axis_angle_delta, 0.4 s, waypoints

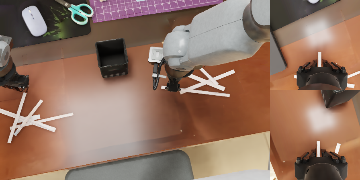R 423 -179 23, 0 0 -100, 95 -30 0, 18. L 491 278 21, 0 0 -100, -36 -93 0, 19. Camera 113 -11 1061, 29 -5 -95, -17 -99 0

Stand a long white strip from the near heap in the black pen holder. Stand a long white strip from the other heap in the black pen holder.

right position: 0.2 0.0 -1.2; rotation: -0.07 -1.00 0.06 0.1; gripper: 1.8
left position: 0.1 0.1 -1.1; rotation: 0.42 -0.90 0.10 0.2; gripper: 1.9
